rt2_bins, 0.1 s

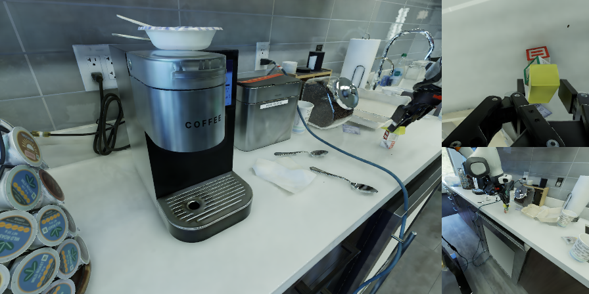R 574 -258 79, 32 -8 -94, 24 97 0, 45. Camera 347 617 367, 73 -48 -49, -55 -84 1

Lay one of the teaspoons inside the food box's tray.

0 129 129 128 128 128 128 127
